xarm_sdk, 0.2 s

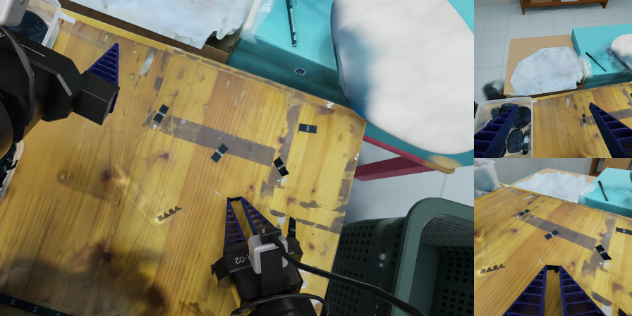R 332 -37 18, 75 47 -47, 53 -85 -1, 19. L 432 216 237, 79 -13 -60, -15 -99 1, 103. Camera 281 89 704, 17 -15 -97, 28 -94 19
right.set_servo_cartesian([332.2, -37.1, 18.4, -179.3, -62.0, 31.6])
right.set_gripper_position(159)
left.set_servo_cartesian([432.1, 216.1, 237.5, 178.9, -53.1, -7.7])
left.set_gripper_position(850)

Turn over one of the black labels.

right.set_servo_cartesian([329.1, -41.6, 17.5, -179.8, -62.0, 31.8])
right.set_gripper_position(143)
